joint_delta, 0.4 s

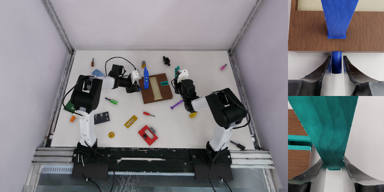R joints 23 104 37 47 11 -3, 424 -161 72, 92 18 -34, 24 -96 12, 24. L joints -15 120 68 0 51 43, 409 79 33, 18 -85 -50, -97 -22 4, 16. Camera -185 27 990, 49 1 -87, 1 -100 -1

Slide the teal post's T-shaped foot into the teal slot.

R500588545605521495476 L497501504503506507484
